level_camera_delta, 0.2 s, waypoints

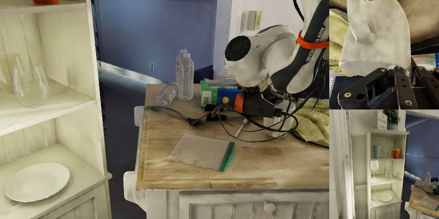R 345 385 927, 49 67 56, -80 9 59, 13. Camera 479, 0 40 92, 100 0 0

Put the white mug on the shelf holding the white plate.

R501499499501500500487
